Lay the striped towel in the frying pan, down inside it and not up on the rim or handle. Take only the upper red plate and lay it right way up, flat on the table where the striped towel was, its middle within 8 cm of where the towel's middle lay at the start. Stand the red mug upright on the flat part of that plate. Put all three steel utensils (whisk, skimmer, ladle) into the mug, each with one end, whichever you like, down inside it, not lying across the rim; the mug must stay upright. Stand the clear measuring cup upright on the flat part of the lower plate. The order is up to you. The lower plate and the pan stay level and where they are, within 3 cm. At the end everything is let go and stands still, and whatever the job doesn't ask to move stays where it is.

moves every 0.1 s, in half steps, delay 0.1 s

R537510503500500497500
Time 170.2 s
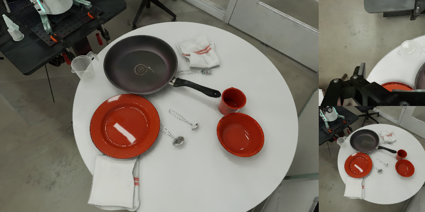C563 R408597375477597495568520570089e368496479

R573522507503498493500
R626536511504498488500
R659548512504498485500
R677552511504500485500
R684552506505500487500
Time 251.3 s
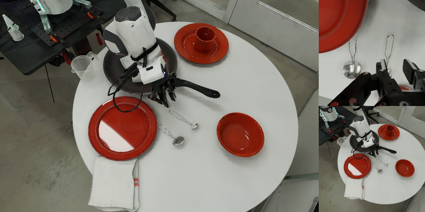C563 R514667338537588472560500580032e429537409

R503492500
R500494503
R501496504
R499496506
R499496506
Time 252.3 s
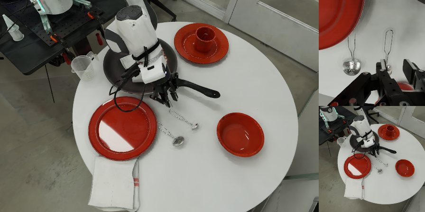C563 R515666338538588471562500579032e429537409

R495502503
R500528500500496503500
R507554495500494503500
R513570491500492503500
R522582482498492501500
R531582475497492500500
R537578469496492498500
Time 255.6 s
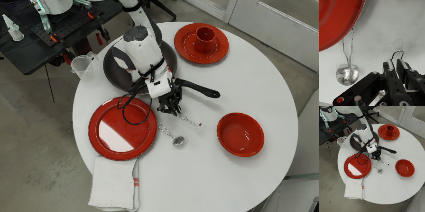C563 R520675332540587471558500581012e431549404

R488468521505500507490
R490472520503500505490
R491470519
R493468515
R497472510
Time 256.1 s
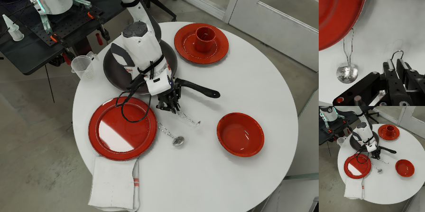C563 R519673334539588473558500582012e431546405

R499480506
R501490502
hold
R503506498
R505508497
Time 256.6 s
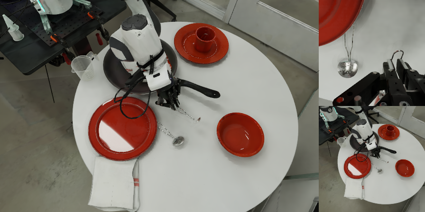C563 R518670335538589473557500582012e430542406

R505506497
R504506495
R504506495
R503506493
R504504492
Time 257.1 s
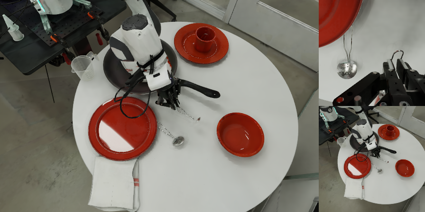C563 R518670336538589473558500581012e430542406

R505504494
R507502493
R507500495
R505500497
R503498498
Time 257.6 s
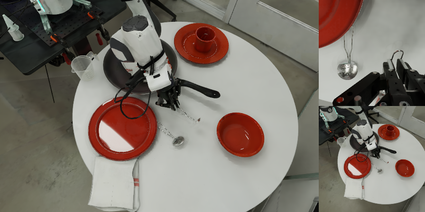C563 R518671335538589473558500581012e430543406

hold
hold
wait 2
R507468517503488505490
R514434534506474513490
R521392561512454523490
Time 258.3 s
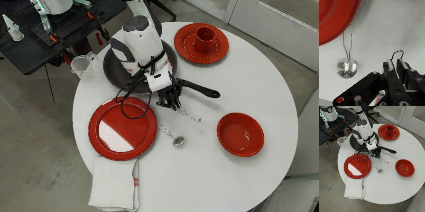C563 R521670336538589474556500583012e429541407

R521356578514438534490
R520340594513424545490
R517342606510412552490
R518360615505406555490
R521376615502404558490
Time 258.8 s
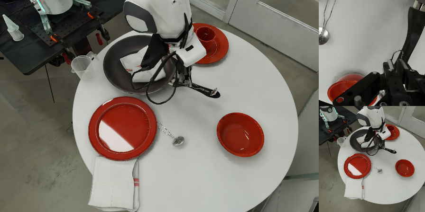C563 R529644354521598496515501599012e426530412

R523392609495402558490
R529400602489402557490
R530408597482402554490
R533414592478402552490
R535426588472404550490
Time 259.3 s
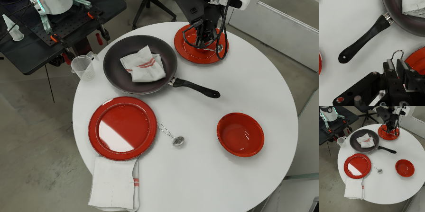C563 R537625377490599491455503589012e434527424

R538434584468404548490
R539448583463406544490
R538458581457406540490
R536476582454408535490
R534492582452410532490
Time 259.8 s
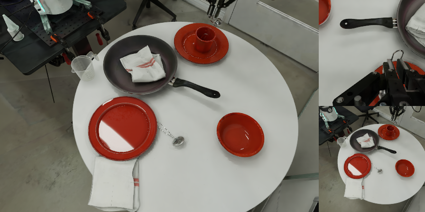C563 R548616398483589457412505547012e443528438

R523516574454418525490
R521534564457426519490
R512546548465438513490
R509552537470448509490
R501548519480466507490
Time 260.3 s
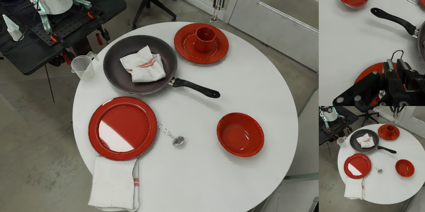C563 R555624413497574433400502507012e447528447

R498546504487480502490
R495544493493490500490
R497546490494494499490
R497550490496496498490
R498554494
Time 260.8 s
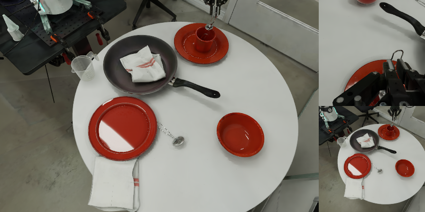C563 R555636415502570429400499496012e449531449

R500562500
R501568504
R501568512
R504568517
R507542510
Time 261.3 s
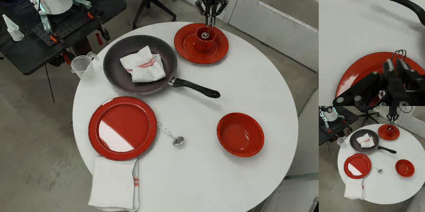C563 R553649417502570429400499496012e453536449

R511520502
R514500495498496497520
R513492491498498497520
R510490490498498497519
R509492491497498500512
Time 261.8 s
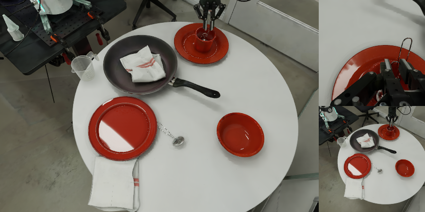C563 R554652418503570429400499496029e454539449

R505494494
R502498496
hold
hold
hold
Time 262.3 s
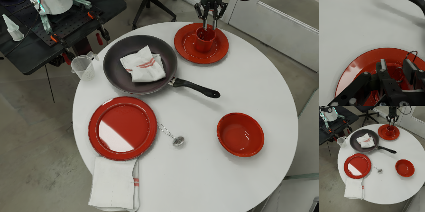C563 R555652418504569428400500495032e454538449

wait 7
R498468518
R496438540
R480420520510520500500
R457412491519540499500
R436432435532566497500
R425458391541582493500
R421482365547590486500
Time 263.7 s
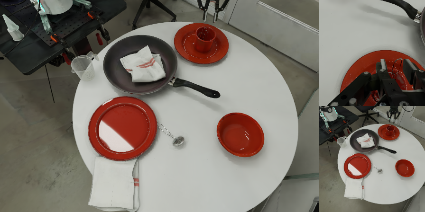C563 R549640413487577438403502522032e450534445

R423496361546594482500
R426500369543598474500
R432500381540600469500
R440502388533602464500
R448502390530602459500
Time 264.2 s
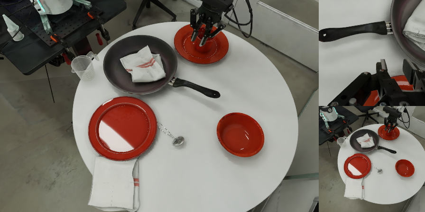C563 R535640384473592471429502570032e444534429

R453502389525602455500
R452498384520602452500
R449494384512602452500
R442492384507602451500
R435492384501602453500
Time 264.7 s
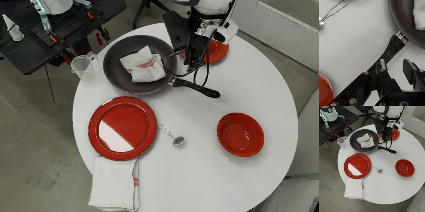C563 R524641354496600497492502600032e431533414

R429490383496602453500
R428516389491598457500
R429542393489594461500
R438586414490578468500
R450618430490564475500
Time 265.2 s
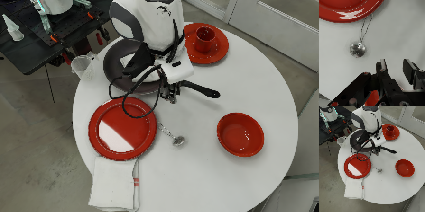C563 R512647327519597486549503587032e422533407

R467620447493550480500
R480610458493540483500
R494568475496528488500
R505528487497518492500
R510500493499512496500
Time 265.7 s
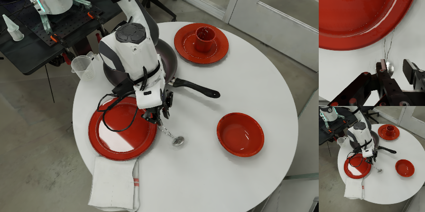C563 R506667319524595478566501575032e424542402

R511486495498508497500
R508486497499508498500
R503490498499508498500
R501494502500506500500
R500494503
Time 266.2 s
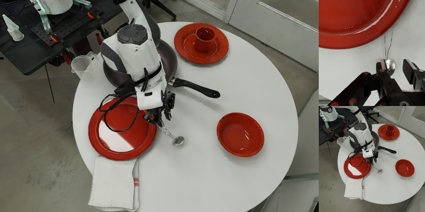C563 R508666319524594476569500573032e425543403

R497496502
R496496501
R494496502
R495498503
R496500505
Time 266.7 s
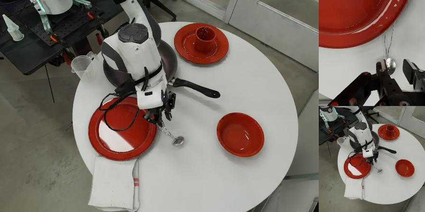C563 R508665318524594476569501572032e426542403

R496500505
R496502505
R496500505
R498500504
hold
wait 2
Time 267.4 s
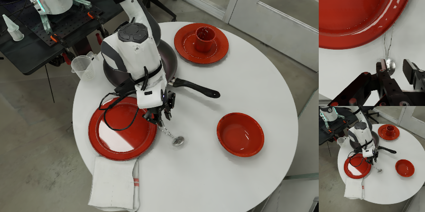C563 R507665319524594476569501572032e426542403

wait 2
R503528498502496499500
R505554494502494499500
R510574490500492500500
R516584481499490498500
R525582473498492497500
R530578466497494495500
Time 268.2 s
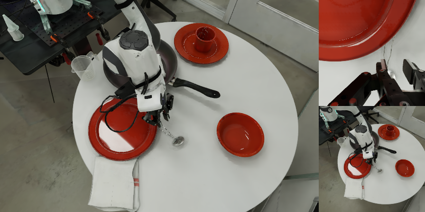C563 R506674320523595479568500573032e427547402

R528562467497494495500
R528550470494494495500
R523538474494494495500
R521534478495494496500
R519526479495494496500
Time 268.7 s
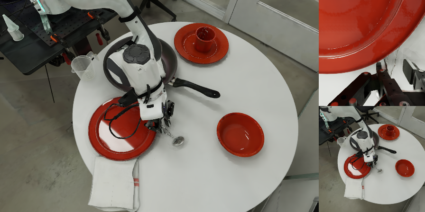C563 R508682319523595479568500573032e428554400

R519520482495494496500
R517516483495494496500
R517514483495496496500
R516512484495496496468
R516514484496496498468
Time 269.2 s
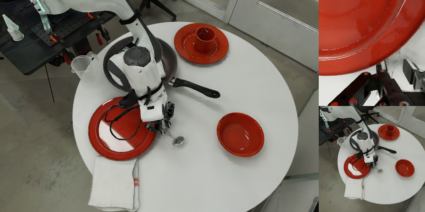C563 R508683318524595478568500574030e428556399

R513514488496496498470
R510510490497496500480
R505508494499498498487
R502508499500498500487
R497508502500500500487
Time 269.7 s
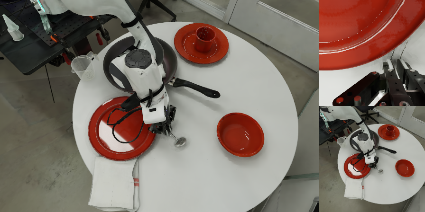C563 R510684316526594477566500575013e429559399

R495508503
R495508503
R495508503
R495508503
R500500500
R504490495
R515490487
R524488478
R520488480
R514488485
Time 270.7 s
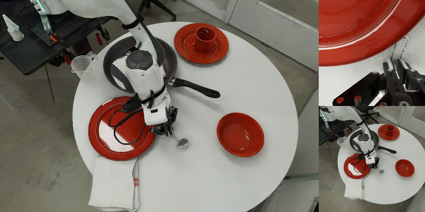C563 R513683314527593476566500575013e429560399

R509462491
R507434495
R503400498
R501372502503500505490
R495368506505500507490
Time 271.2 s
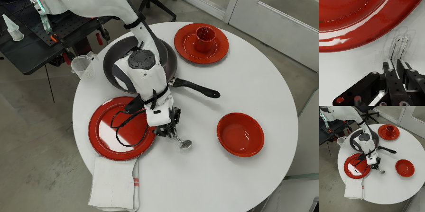C563 R515677311528593475566500575013e429559399

R488376514506500505490
R482412520506500505490
R477444523506500505490
R477466523506500505490
R479476522508500504490
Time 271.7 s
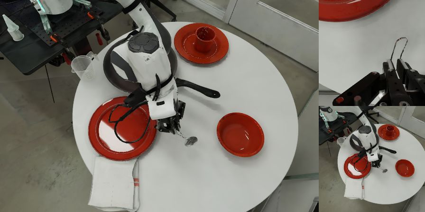C563 R516665310527593475566501575013e428551400

R482474520506500505490
R484470516505500504490
R488470514
R491472511
R496482508
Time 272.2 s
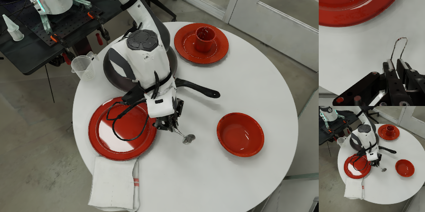C563 R514662312525594477566501575013e427548401

R498492504
hold
R502506499
R502506496
R504504495
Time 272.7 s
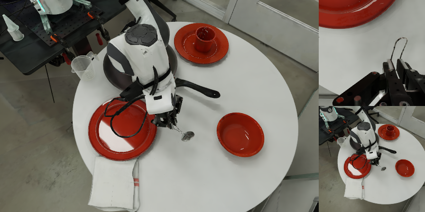C563 R513661313525594478566500575013e426546402

R505502494
R505502494
R505502494
R505502494
R505502494
R514474517505488507490
R522446541509476513490
R532412576516460526490
R533382602519446533490
R534374623519436543490
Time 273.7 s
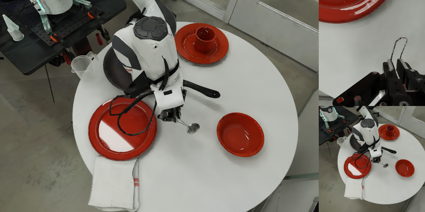C563 R519653322520597489552499585013e427543404

R532378632516430550490
R533394639509424555490
R533408639505422558490
R527418638499420560490
R523422636491420560490
